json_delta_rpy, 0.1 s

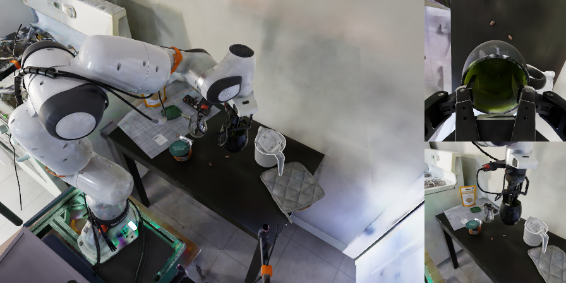R 447 -193 280, 4 1 -100, 98 18 4, 50. Camera -161 -544 1080, 51 38 -78, 60 -80 0

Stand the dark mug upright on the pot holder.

{"arm": {"position": {"x": 7.5, "y": -24.7, "z": 1.4}, "rotation": {"roll": 0.0, "pitch": 0.0, "yaw": 0.7}, "grip": 0.82}}
